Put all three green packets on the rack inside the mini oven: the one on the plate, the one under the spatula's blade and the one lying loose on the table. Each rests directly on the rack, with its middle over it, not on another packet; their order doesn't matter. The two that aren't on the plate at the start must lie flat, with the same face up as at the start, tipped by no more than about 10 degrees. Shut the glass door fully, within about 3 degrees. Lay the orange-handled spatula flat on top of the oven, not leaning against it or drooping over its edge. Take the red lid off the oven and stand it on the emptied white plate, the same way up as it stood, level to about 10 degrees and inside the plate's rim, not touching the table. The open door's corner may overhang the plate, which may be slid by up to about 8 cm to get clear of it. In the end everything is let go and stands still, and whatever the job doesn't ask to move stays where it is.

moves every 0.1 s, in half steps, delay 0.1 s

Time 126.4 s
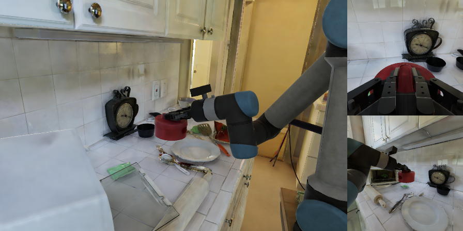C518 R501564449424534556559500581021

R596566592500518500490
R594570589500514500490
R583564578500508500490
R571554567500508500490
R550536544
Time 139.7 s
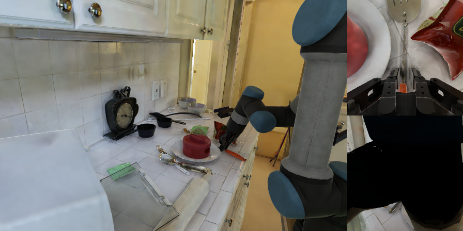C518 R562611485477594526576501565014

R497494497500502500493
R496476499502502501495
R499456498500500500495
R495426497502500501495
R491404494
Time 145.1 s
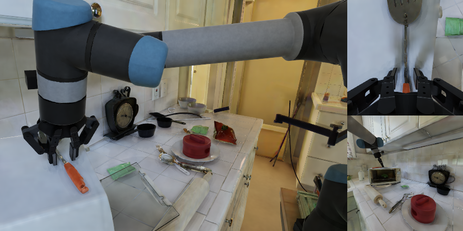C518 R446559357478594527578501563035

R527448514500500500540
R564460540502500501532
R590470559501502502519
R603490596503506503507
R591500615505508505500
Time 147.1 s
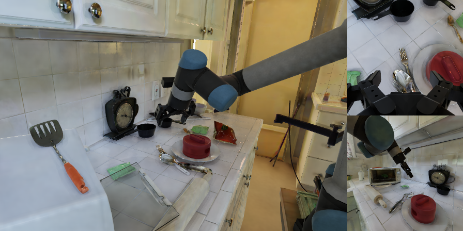C518 R503574456481585549592498540085

R565536635507512504500
R567538636507512504500
R565538635508512502500
R565538635508512502500
R565538635507512504500
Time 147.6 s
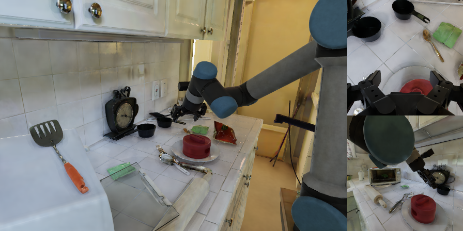C518 R517582487484581556595498531085

R565536637507512504500
R565536637509512505500
R565536637509512505500
R565536637509512505500
R556530623505510503500
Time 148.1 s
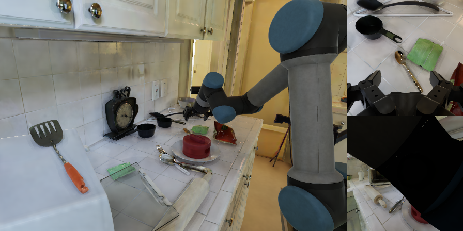C518 R532590517487577563598499521085

R550528608506508502500
R534518573504506501500
R525514554504504501500
R512504524
R507502512
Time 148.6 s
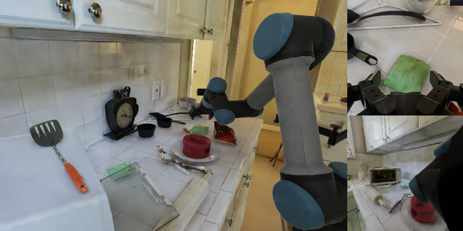C518 R541595536490575566599500516085

hold
hold
R498498499500510500500
R495498497500518500500
R488502484500538500500
R484506475500548500500
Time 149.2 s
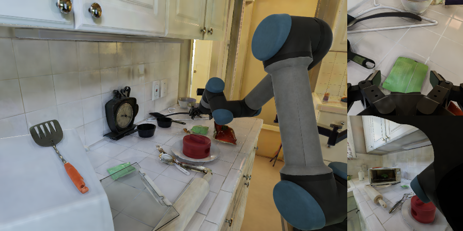C518 R540595536495574567600500509085

R483508469500554500500
R487508470500550500500
R490508477500536500500
R493506481500526500500
R496504491500512500500
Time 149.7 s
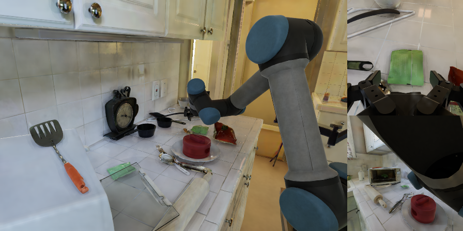C518 R538597530518574564596500473085

R499502496
hold
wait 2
R500514508
R502526515
R506544524
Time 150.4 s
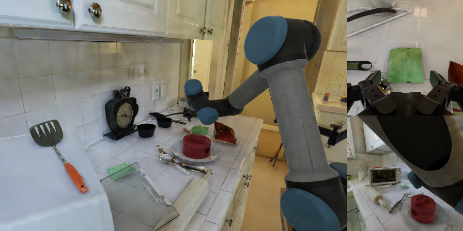C518 R537598530521574564595500470085

R509552529
R509552527
R506542522
R506530516
R504524516
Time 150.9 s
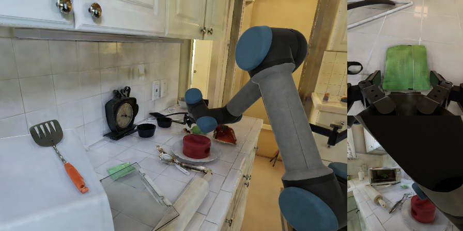C518 R539609535521574564595499470085

R504514509
R501506504
R501500502
hold
R501498502499500502460
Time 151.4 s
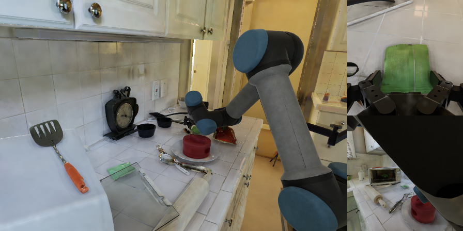C518 R539611537521574564595499470085

R500498500499500502460
R500498500500500500460
R500496500502500501460
R501496502502500501460
R499496502500500500460
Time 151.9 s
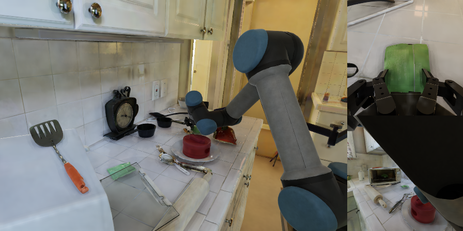C518 R539611537520574564595500470055

R502480507500500500460
R505466512
R503442513502496501490
R499428510502494501490
R481432476502482501490
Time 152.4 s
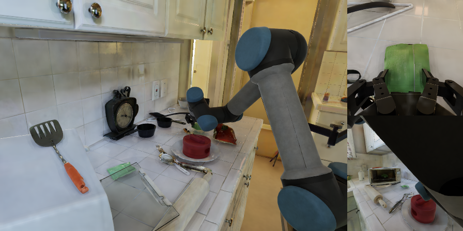C518 R540606538520575564596500471055

R469444446502474501490
R449454406502460501490
R439452387502456501490
R431454372502450501490
R431456370504450501490
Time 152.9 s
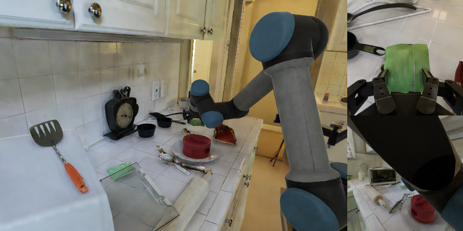C518 R531596522503575567600500496055

R432460368503448503490
R432460366503448503490
R432464366501446502490
R435466365504446501490
R435472363504446501490
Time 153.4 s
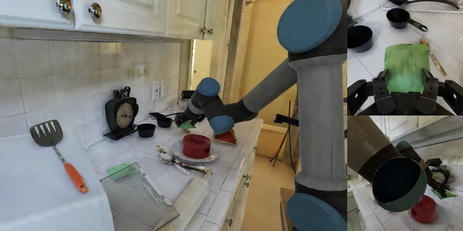C518 R516589492476574563593500536055

R436474361504446501490
R438478361501446502490
R438480361501444502490
R438484359501444502490
R438484359501444502490
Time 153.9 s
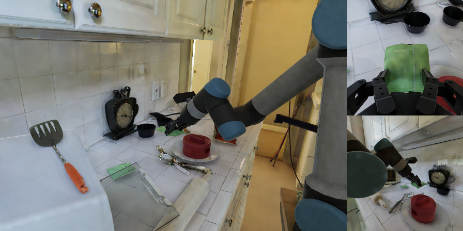C518 R502586461451573547570501571055

R441484358501444502490
R442484358501444502490
R441486356503444503490
R443488357501446502490
R443490357501446502490
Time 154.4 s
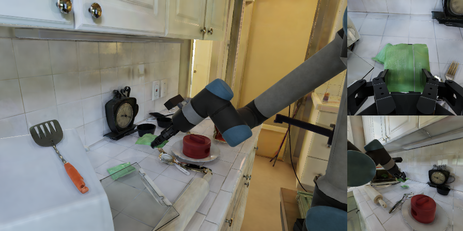C518 R488584430434572523533501594055

R445490357501446502490
R445490357501446502490
R444496359501446502490
R452500376500452500490
R458502392500458500490
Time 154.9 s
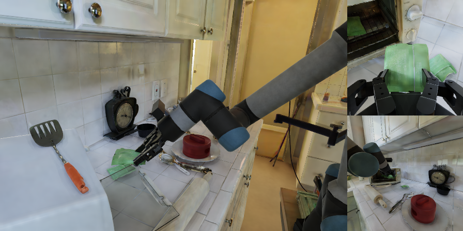C518 R476582398430571494492500600055

R472502426500472500490
R479502447499480502490
R490502475500492500490
R495502488
R499502498
